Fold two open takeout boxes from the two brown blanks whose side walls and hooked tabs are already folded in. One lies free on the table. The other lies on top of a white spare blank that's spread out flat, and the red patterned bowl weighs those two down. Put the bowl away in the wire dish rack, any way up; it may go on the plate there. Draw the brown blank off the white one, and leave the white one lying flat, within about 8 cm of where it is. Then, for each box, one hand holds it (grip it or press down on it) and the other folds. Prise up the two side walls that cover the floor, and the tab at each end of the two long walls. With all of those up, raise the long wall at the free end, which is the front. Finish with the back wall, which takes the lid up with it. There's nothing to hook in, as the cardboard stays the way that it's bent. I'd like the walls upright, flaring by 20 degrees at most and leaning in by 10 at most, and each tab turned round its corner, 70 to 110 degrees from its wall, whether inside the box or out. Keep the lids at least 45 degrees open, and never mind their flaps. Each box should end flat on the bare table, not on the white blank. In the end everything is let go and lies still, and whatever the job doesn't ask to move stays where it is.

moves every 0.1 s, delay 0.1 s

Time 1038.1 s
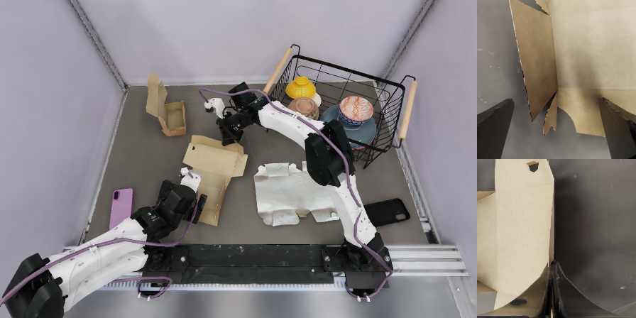C561 R473690373427568501527527593002 L443706325503571570592525471090

R495447481 L496505494496501503500
R494450478 L496505494496501503500
R493450475 L496505494496501503500
R494457478 L496505494497501503500
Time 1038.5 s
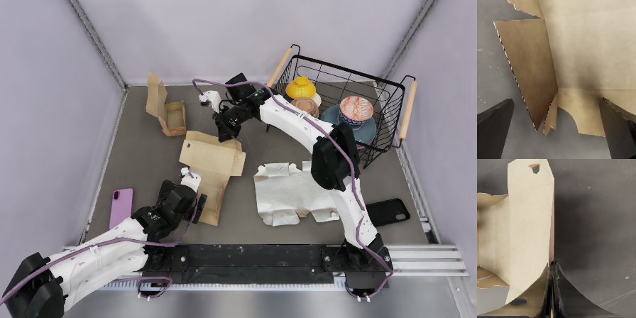C561 R472678369427568502526526593002 L443706325503571570592525471090

R493452472 L496505494496501503500
R492453470 L496505494496501503500
R493459473 L496505494496501503500
R493461473 L496505494496501503500
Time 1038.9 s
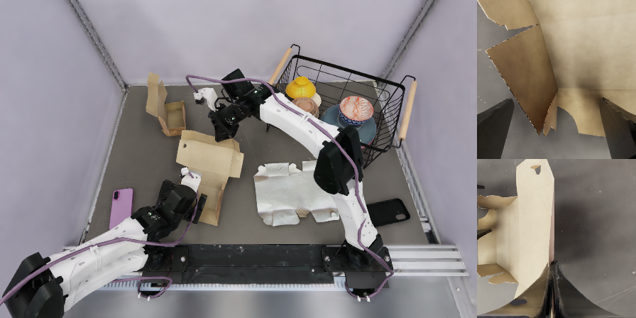C561 R470670363427568502526525593002 L443706325503571570592525471090

R493465474 L496505493496501503500
R494468476 L496505493496501503500
R495472480 L496505493496501503500
R495474482 L496505494496501503500
